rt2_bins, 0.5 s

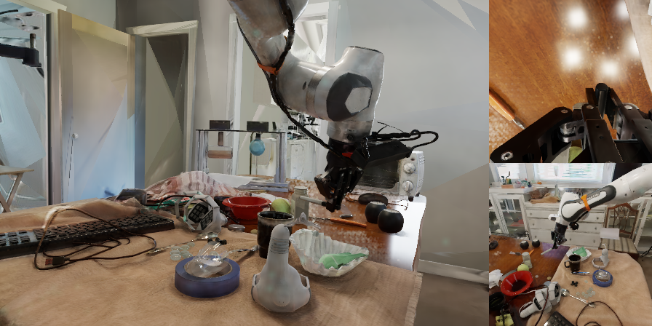R 816 13 99, 21 25 -95, -96 22 -16, 11. Camera 159 -368 262, 69 72 -10, 73 -69 4

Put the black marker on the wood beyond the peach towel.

0 135 129 93 129 128 127 255
